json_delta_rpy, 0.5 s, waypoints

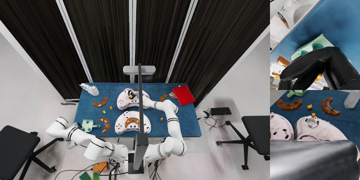R 536 59 118, -21 68 -70, 94 33 3, 16, tips -12 96 112, -28 114 139, -35 81 101, -52 80 94, -58 82 63. L 245 472 33, 26 -54 -80, 73 65 -20, 40, tips 10 89 128, 24 121 147, 29 81 92, 42 77 76, 60 72 74. Camera -174 23 1278, 56 -1 -83, 1 -100 2

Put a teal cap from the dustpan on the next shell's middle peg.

{"right": {"position": {"x": 0.8, "y": -0.1, "z": -0.8}, "rotation": {"roll": 0.0, "pitch": 0.2, "yaw": -0.3}, "grip": 0.30, "thumb": {"thumb_x": -0.7, "thumb_y": -0.7, "thumb_z": 2.1}, "index": {"index_x": -0.4, "index_y": 3.4, "index_z": 1.3}}, "left": {"position": {"x": -0.1, "y": -1.7, "z": -11.1}, "rotation": {"roll": -0.2, "pitch": 0.0, "yaw": 0.1}, "grip": 0.04, "thumb": {"thumb_x": -2.0, "thumb_y": 5.5, "thumb_z": -8.9}, "index": {"index_x": -0.3, "index_y": -10.5, "index_z": -3.7}}}
